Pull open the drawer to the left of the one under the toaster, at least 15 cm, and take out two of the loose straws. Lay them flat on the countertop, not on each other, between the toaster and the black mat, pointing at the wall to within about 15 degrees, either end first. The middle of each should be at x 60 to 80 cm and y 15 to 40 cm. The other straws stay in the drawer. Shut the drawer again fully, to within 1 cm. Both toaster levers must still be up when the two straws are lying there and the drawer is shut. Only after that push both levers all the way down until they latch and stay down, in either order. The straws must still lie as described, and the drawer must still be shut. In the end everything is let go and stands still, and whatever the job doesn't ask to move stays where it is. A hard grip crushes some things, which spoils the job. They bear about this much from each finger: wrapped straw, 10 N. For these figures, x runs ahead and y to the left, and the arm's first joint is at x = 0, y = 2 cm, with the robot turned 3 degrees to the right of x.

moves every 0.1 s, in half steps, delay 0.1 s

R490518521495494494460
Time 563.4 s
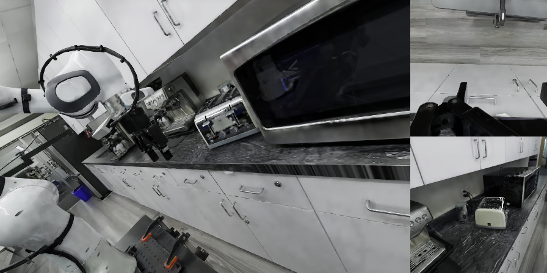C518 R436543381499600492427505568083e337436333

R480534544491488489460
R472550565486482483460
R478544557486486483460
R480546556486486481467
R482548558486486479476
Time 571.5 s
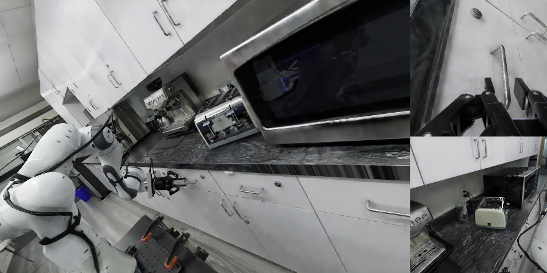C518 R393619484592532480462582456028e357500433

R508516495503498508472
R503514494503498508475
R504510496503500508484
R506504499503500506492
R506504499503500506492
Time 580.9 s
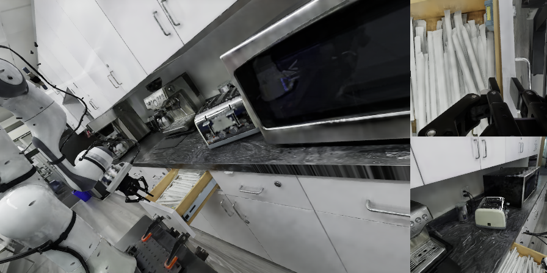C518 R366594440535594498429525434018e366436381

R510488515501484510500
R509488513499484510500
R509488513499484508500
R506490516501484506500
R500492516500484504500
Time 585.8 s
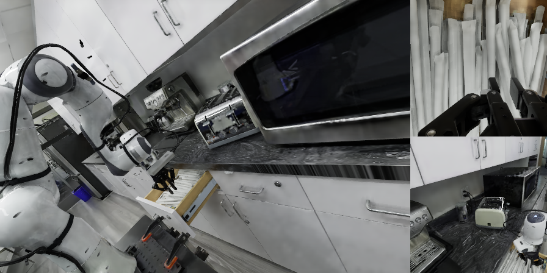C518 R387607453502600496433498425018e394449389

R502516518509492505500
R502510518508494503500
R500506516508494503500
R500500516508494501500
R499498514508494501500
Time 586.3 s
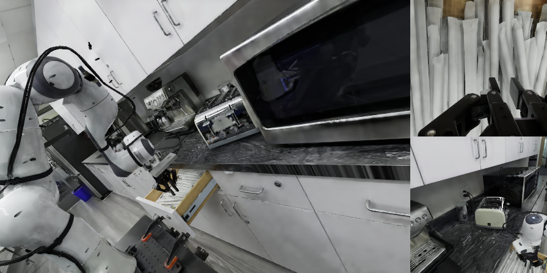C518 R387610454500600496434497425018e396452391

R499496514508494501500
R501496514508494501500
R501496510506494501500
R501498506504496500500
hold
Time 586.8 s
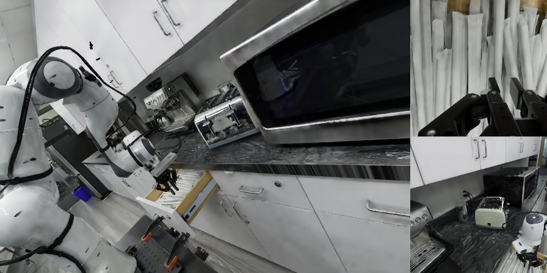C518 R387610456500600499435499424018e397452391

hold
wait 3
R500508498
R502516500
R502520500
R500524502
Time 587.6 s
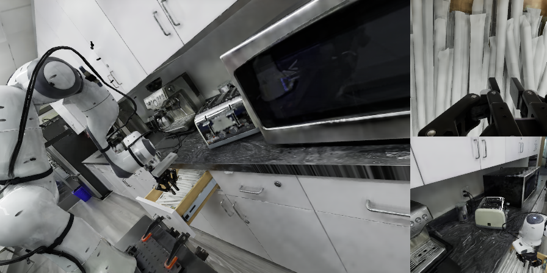C518 R387610455500600499437500422018e397452392

R499524506
R499524506
R499522508
R499520508502506500500
R499520508502506500500
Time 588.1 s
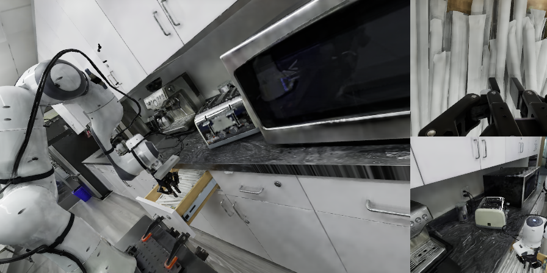C518 R387614455500600499438499422018e398455394

R499520506502506500500
R499520506500506500500
R499520506500506500500
R499514506500506500500
R499510508500506500500
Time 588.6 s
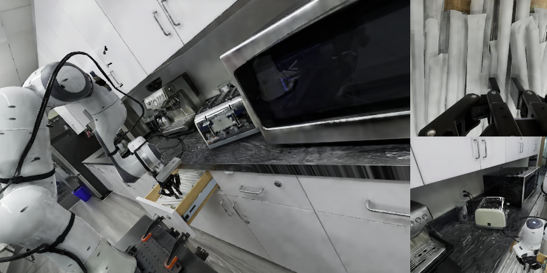C518 R387617455500600500438499422018e399457397

R499506508500506500500
R499506508
R499506506
R499506506
R499506506
R499506506
R499506506500506500491
R499506506500506500491
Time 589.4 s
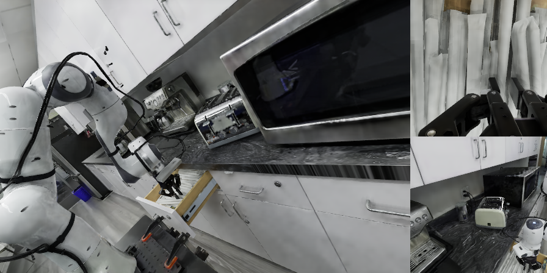C518 R387618455500600500438500422017e399457397

R499506506500506500493
R501506506500506500500
R501506506500506500500
R501506506500506500500
R501506506500506500500
R501506506500506500500
R501506506500506500500
R501506506500506500500
R501492506500506500500
R501478506500506500500
R501432506500506500500
R500388504500506500500
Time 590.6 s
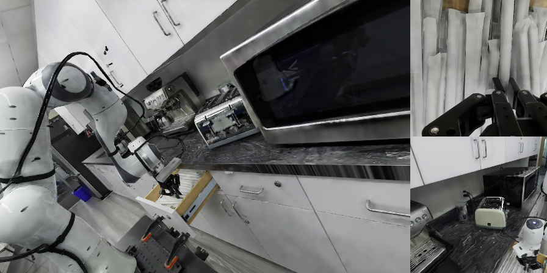C518 R387617456499600500438500422009e398456395

R507352493
R514332476495502494500
R516374462493500491500
R515424452491500489500
R509468453491500491500
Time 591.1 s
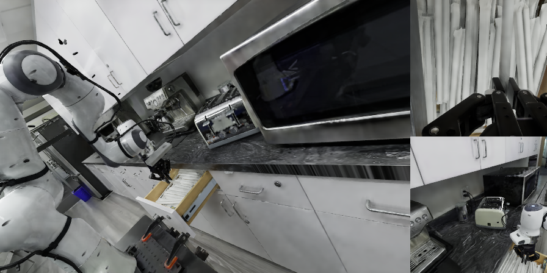C518 R386595461497600504436501423009e392445383

R502490460492500497500
R501496470492500499500
R504494476492502501500
R504494483
R505492489
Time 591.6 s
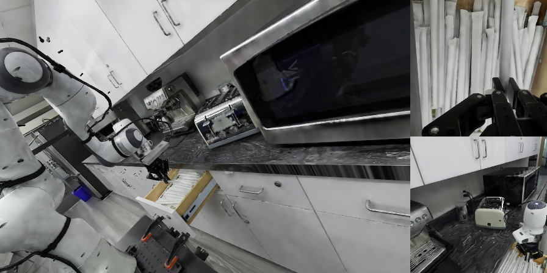C518 R387593457499600501436500423009e388442380

R502494496
R500496498
hold
hold
hold
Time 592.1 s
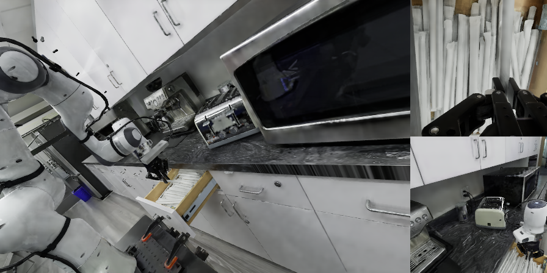C518 R387592456500600500436499423009e386441379

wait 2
R508482521500516500500
R518460538500532500500
R526446560502544500500
R531440571502552498500
R530450577500554496500
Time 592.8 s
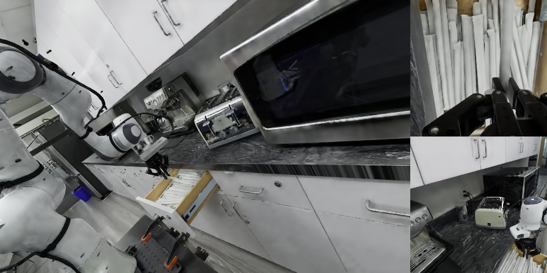C518 R389587460498600500426499433009e385440379

R526460580500556498500
R521474586500558500500
R517486591500558502500
R518498595498560504500
R518506597498560504500
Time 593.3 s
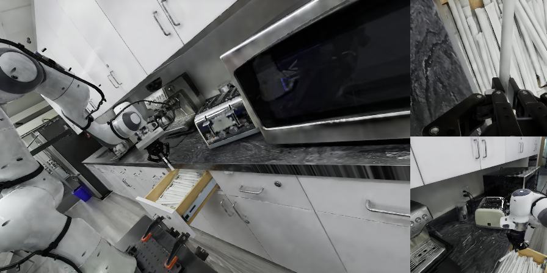C518 R395579473502600501408502460009e384441381

R518510599498560504500
R520512600498558504500
R522512600496558504500
R526514600496558502500
R528516598496560502500
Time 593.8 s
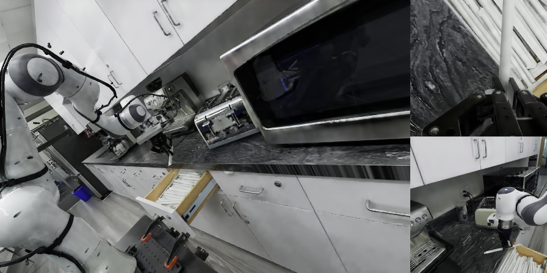C518 R398576489500600501400500493009e388446389

R530518597496560502500
R534520595496560502500
R538522595496560502500
R544526592496560500500
R547530590496560500500
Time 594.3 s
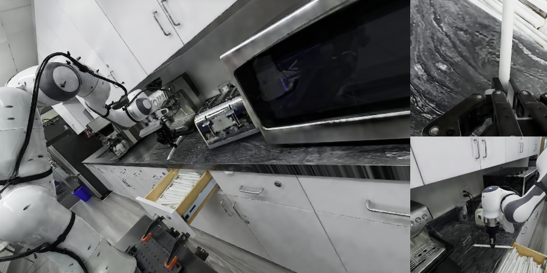C518 R404574504500600502404499526009e391453398

R553534589496560500500
R555536585496558500500
R543536566496544500500
R538542558496540500500
R535544551496536500500
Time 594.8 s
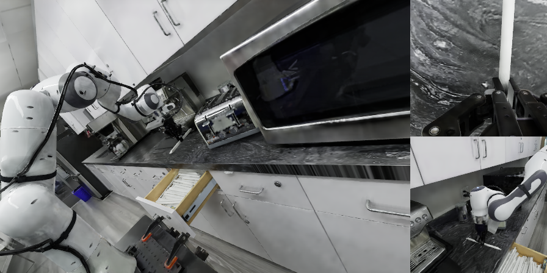C518 R412575517499600502416498554009e393462407

R535544547496536498500
R530542539496530498500
R521546528496522498500
R514550517494514499500
R509550509494510497500
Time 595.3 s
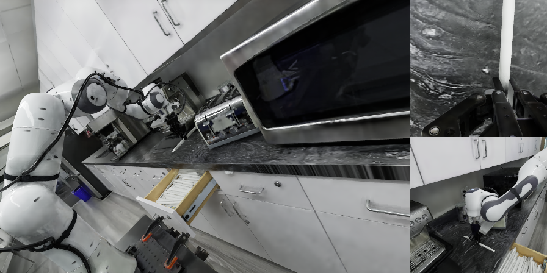C518 R416578523498600502425497566009e394469412

R509550507494508497500
R509546505496508496500
R509546505496508496500
R510546503496508496500
R511540505498508496500
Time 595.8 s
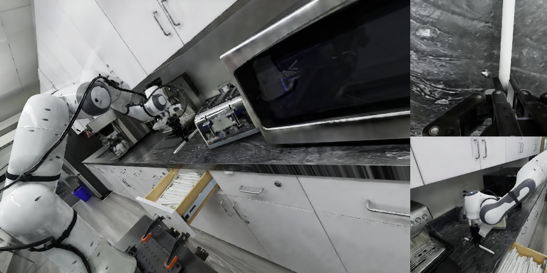C518 R416581524498600501425497566009e394472413

R511536505497508494500
R509532507497508494500
R509530507497508494500
R509530507497508494500
R511530507497506494500
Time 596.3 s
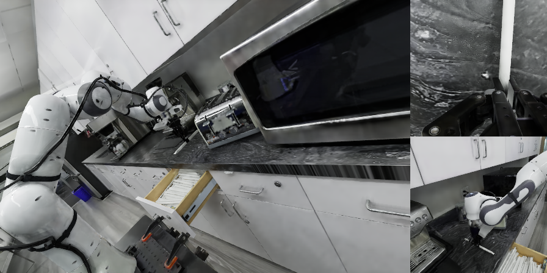C518 R416583524498600501426498567009e394473414

R509528505498506496500
R509520505
R509510505
R506500503
R504496502
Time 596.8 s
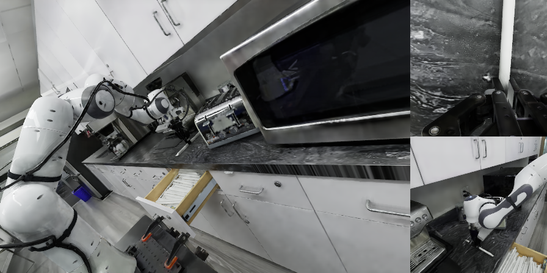C518 R416587524499600500428499569009e394475416

R502494498
R500496496
R498498496
R497498494
R497498494
R497498494
R497498494
R497498494
R497498494
R497498494
R498498496
R498496496
R500496496
R500496498
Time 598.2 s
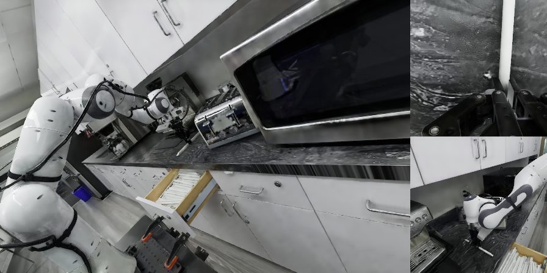C518 R417587525500600500428500569009e394476416

hold
R500498500500500500509
R500500500500500500509
R500502500500500500506
hold
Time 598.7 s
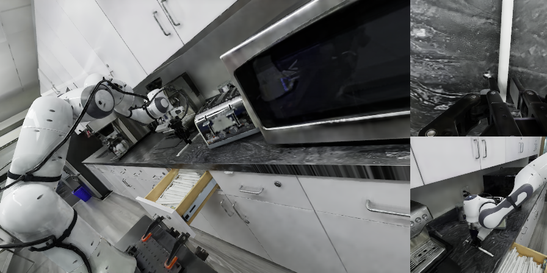C518 R417586524500600500428500569018e394475415

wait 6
R495470488502490500500
R490438477502482500500
R477442456502466500500
R471456437502454500500
R466480421500446500500
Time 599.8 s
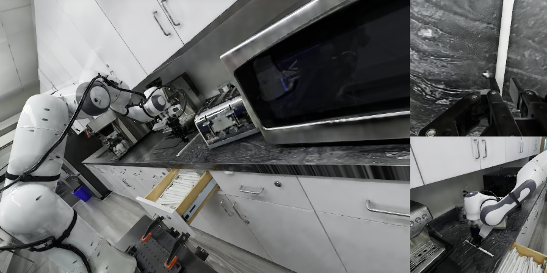C518 R415581522500600500422500563018e393470413

R463496417502442500500
R461504418504440500500
R461504418504440500500
R463500417504440500500
R464498419504440500500
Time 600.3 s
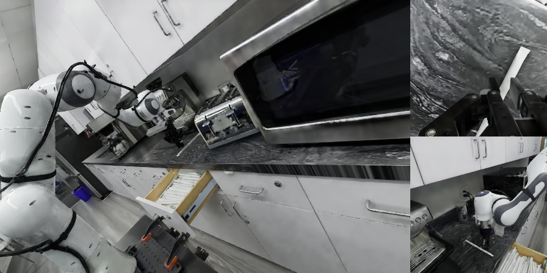C518 R408581509499600500406499534018e393460404

R466494421504440500500
R466494423506440499500
R468494425506440499500
R468494427506440499500
R468496427506440499500
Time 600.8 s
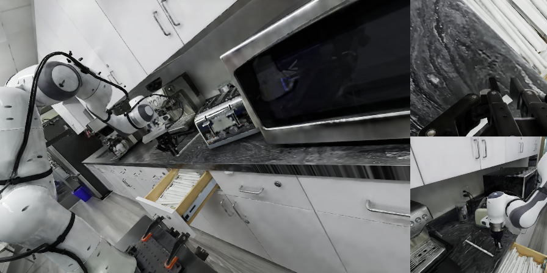C518 R400582495498600500400498500018e391452395

R469498431506440499500
R471502433506440499500
R473504434508440499500
R475508436508442499500
R478512438508442499500
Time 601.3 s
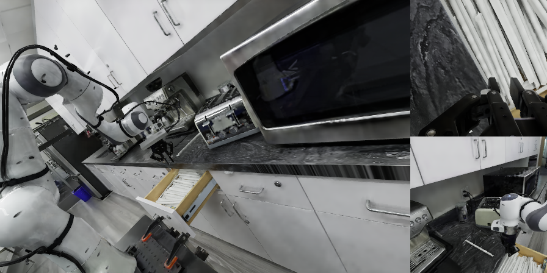C518 R393584481497600500406497465018e389446388

R480522442508442499500
R480530446508440499500
R484550459508448499500
R487564473508456499500
R489572487508464501500
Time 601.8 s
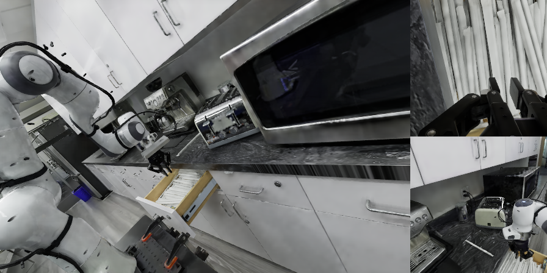C518 R388591468498600500423499436018e389444385

R492556505506476503500
R494556517505484506500
R497552526504488504500
R501550532506490503500
R502548536506494503500
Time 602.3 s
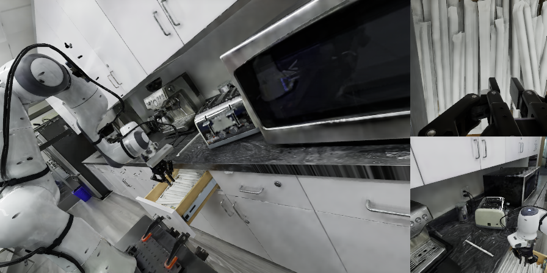C518 R386601463498600500432499427018e392448389

R502542536506496503500
R504536536
R504532536
R504530536
R503530534
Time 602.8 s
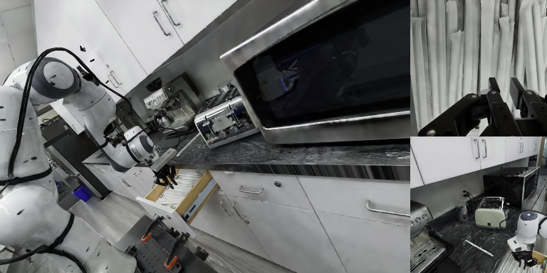C518 R386606463497600501434499425018e394451393

R503530534
R503524532
R505518532
R505512532
R507510531
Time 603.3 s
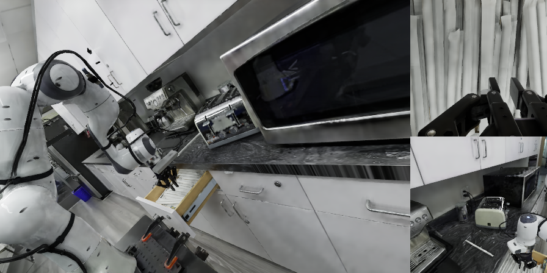C518 R385609464497600501434498425018e395454395

R507508531
R505510532
R505510526
R502508518
R501506510
